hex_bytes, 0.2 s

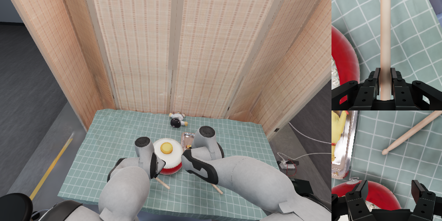R 203 890 430, 1 100 8, 9 8 -99, 61. L -44 938 355, 12 99 -7, -57 1 -82, 14. Camera 1059, 3 73 68, 100 -4 0

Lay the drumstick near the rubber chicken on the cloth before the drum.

8C58808307DE8029BD5B69498308A184F82566CFFF
